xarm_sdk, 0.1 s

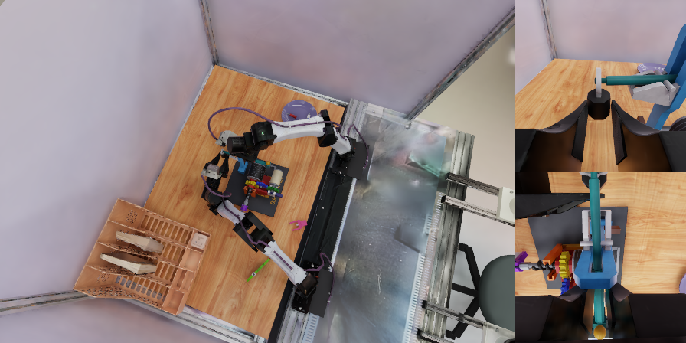R 396 -84 184, 38 1 -93, 3 -100 0, 14. L 503 -78 136, 3 -96 27, -100 -2 4, 26. Camera 214 303 1349, 10 -28 -95, -94 -34 0
right.set_servo_cartesian([395.6, -84.4, 183.8, 179.8, -22.2, 2.1])
right.set_gripper_position(139)
left.set_servo_cartesian([502.9, -77.8, 136.2, 8.1, -74.1, 83.5])
left.set_gripper_position(262)

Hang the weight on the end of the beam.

right.set_gripper_position(0)
left.set_servo_cartesian([499.5, -79.9, 137.1, 4.6, -74.0, 86.7])
left.set_gripper_position(0)
